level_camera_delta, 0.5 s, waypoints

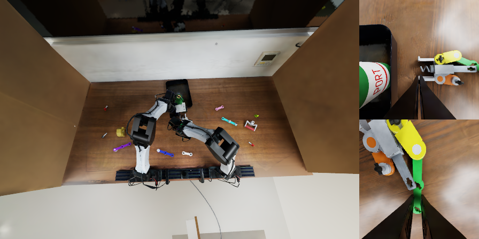R 23 892 243, 8 98 17, 94 -2 -33, 14. L -9 871 387, 51 86 7, 10 2 -99, 3. Camera 910, -1 93 37, 100 1 0

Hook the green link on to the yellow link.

R498500505501508498486 L500500498498501500497
